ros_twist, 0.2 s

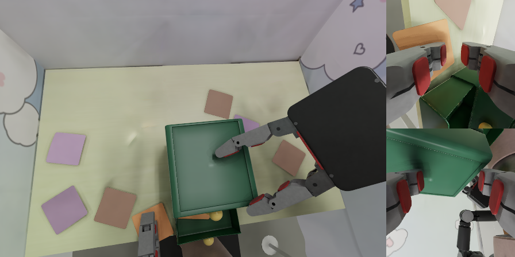R 274 -36 246, -26 61 -75, -94 -33 6, 106. L 182 170 26, 79 3 -62, 62 3 79, 38. Camera 285 102 629, 26 -14 -95, -11 -99 12

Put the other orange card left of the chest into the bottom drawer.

right_twist: {linear: {x: 0.000, y: 0.000, z: 0.000}, angular: {x: 0.00, y: 0.00, z: 0.00}}
right_gripper: {position: 0.106}
left_twist: {linear: {x: -0.025, y: 0.003, z: 0.000}, angular: {x: -0.01, y: 0.01, z: 0.00}}
left_gripper: {position: 0.038}
